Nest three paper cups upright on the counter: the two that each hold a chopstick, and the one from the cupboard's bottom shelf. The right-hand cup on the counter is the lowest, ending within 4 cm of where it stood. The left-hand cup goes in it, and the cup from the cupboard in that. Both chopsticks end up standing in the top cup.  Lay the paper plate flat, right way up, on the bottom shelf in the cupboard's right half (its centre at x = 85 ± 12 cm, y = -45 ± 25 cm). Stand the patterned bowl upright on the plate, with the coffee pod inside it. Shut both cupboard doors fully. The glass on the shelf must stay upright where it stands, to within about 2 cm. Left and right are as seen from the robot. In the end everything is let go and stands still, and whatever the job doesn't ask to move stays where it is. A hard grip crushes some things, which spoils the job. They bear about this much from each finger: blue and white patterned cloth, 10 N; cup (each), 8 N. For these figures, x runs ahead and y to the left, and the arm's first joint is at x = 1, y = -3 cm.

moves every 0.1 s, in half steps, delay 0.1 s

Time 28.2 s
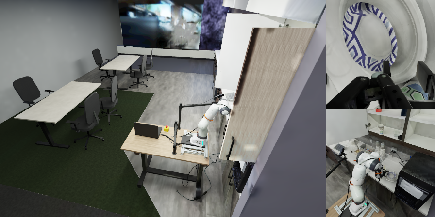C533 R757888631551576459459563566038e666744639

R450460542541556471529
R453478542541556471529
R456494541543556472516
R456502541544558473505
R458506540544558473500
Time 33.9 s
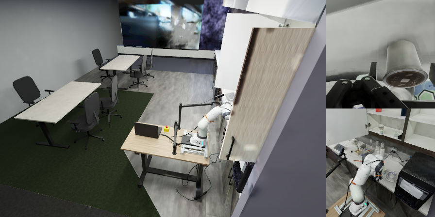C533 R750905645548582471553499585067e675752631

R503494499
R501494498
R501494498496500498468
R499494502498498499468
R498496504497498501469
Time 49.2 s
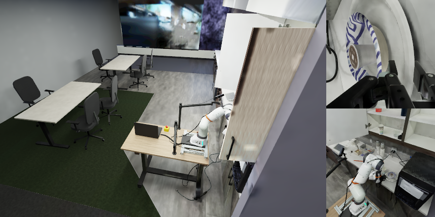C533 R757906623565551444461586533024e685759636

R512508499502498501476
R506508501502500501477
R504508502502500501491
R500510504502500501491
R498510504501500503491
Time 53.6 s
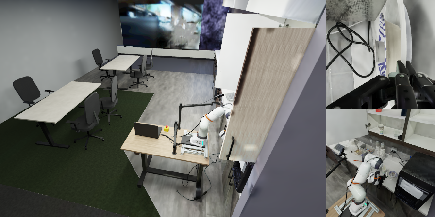C533 R756894618574526438480597517004e686759640

hold
hold
hold
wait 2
R493482496494500495496
R486468493486500487496
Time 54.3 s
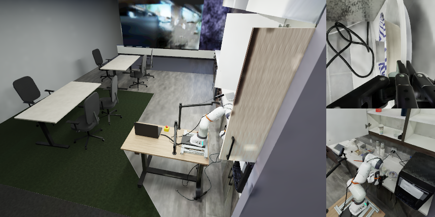C533 R756894618574526438481597517004e687760640

R477452493481500480496
R465444499480500477496
R459420502485500481496
R456394503490500484496
R457360501496502489496
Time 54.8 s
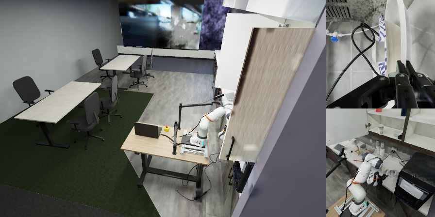C533 R755886617577509437492600505004e686760641

R457326501501504494496
R454302502
R450294502
R443294499
R437300496497504501496
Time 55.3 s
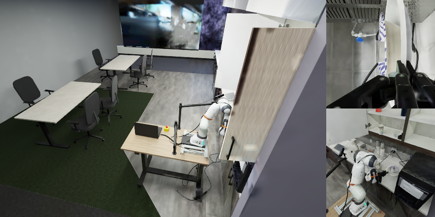C533 R754861618577506436496600505004e667743650

R435308497
R436314500
R440318500
R441320498499500502496
R443320494500498500496
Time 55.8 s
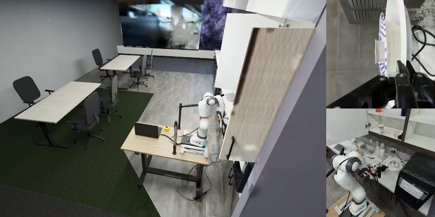C533 R750829618577506436495600504004e627732665

R443322494500496500497
R441324489501494498497e314576576
R444328488501492498497e343578570
R443330476501490498497
R442332467499490497497
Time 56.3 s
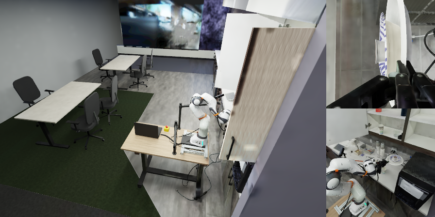C533 R743798616579507439495600505004e595740676

R438340454498490499497
R434348448498492499496
R431354442497494501497
R430356439497494501497
R431358435497494501497
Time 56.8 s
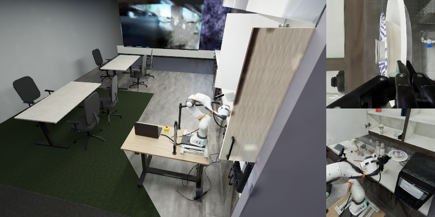C533 R733771606581507442495600505004e583748680

R432358434497492501497
R450364424497490501497
R467370413497488501497
R504390397499482502497
R540408386500478504497
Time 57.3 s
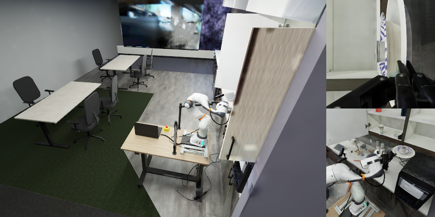C533 R721746590582504443498600503004e582748677

R584434387501476507497
R614452393500476509497
R634468416500480509497
R641476435498484508497
R638482454496488507497
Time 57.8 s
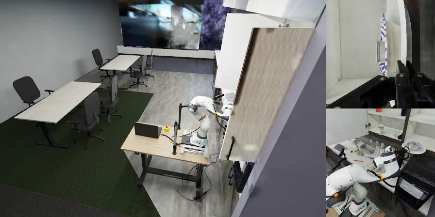C533 R733736568587504451498600505004e590741649

R633486460496492505497e606478416
R628486462496494505497e603486426
R625488463
R625490463
R624486465
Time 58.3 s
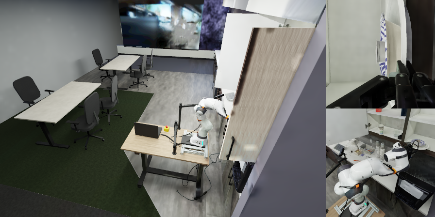C533 R757738560589507455494600504004e609737632

R623482467
R621478470
R605482476
R590484484
R566492492
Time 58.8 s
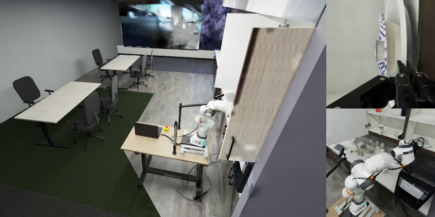C533 R779740553589507455494600503004e628738623

R547500494
R524508496
R510514498
R503512499
R500512500
